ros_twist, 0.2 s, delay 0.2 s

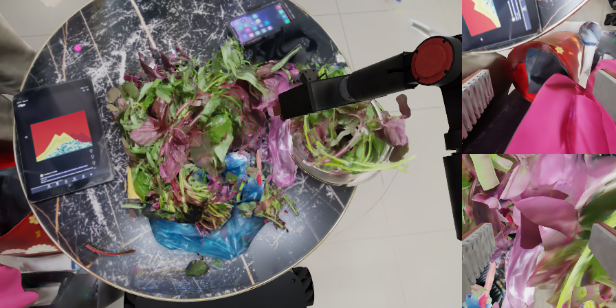R 602 -149 96, 25 26 -93, 26 -95 -20, 65. L 401 411 164, 31 0 -95, -95 -3 -31, 70. Camera 360 18 648, 26 -7 -96, -6 -100 5

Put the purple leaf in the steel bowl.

right_twist: {linear: {x: 0.025, y: 0.011, z: -0.067}, angular: {x: -0.01, y: -0.01, z: 0.00}}
right_gripper: {position: 0.062}
left_twist: {linear: {x: 0.000, y: 0.000, z: 0.000}, angular: {x: 0.00, y: 0.00, z: 0.00}}
left_gripper: {position: 0.070}
